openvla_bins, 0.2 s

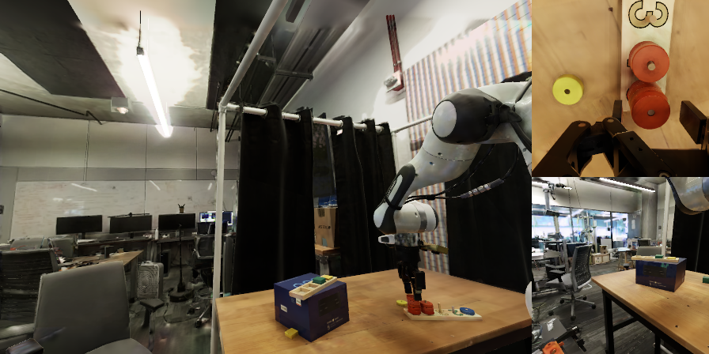R 513 410 749, 5 99 -15, -13 -15 -98, 53. Camera 389, -5 -99 15

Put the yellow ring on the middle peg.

128 125 130 129 128 128 165
